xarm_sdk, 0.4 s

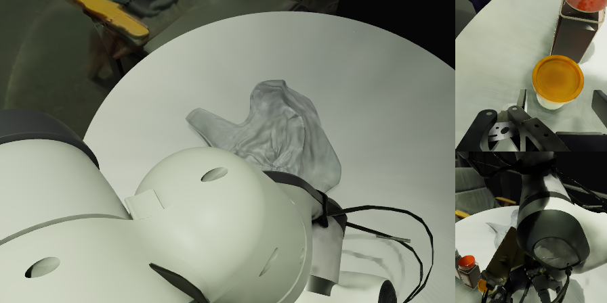R 401 -33 36, -22 67 -71, 95 33 2, 69. Camera 249 -186 873, 40 33 -85, 63 -78 0
arm.set_servo_cartesian([401.3, -33.4, 35.5, 178.7, -45.0, 109.9])
arm.set_gripper_position(696)

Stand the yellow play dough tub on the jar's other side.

arm.set_servo_cartesian([411.9, -72.2, 132.8, 180.2, -45.0, 109.4])
arm.set_gripper_position(688)
